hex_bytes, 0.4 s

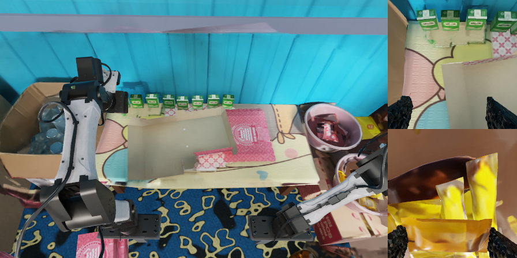R 678 807 306, -1 100 0, 91 1 -42, 68. L -252 590 487, 0 82 57, 100 0 -1, 64. Camera 854, 1 83 55, 100 -1 0

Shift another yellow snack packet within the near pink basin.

8197E66E78087F67D65B8800800800800800800522
